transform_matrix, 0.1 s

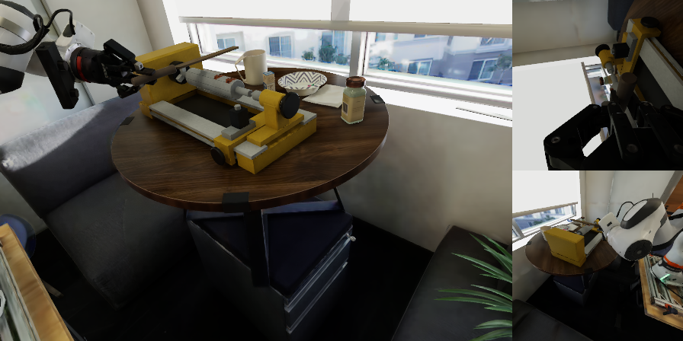R 507 38 176, 49 -84 -21, -1 23 -97, 20. Camera 218 -588 370, 54 59 -60, 67 -73 -11
matrix: -0.869 -0.006 0.495 0.507 -0.482 0.233 -0.844 0.038 -0.110 -0.972 -0.205 0.176; gripper: 0.020

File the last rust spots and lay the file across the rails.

matrix: -0.871 0.005 0.491 0.457 -0.472 0.262 -0.841 0.017 -0.133 -0.965 -0.226 0.173; gripper: 0.000
